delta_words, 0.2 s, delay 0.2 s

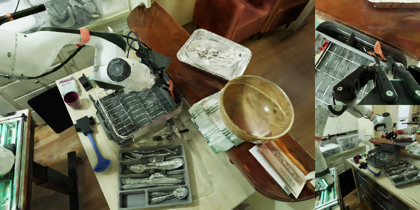R 25 713 529, 40 79 46, 82 -8 -56, 19. Camera 960, 0 86 50, 100 -1 0

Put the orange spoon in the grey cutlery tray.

R right 8 down 3 away 20 tipaway 3 cw 4 tipleft 2 close 1
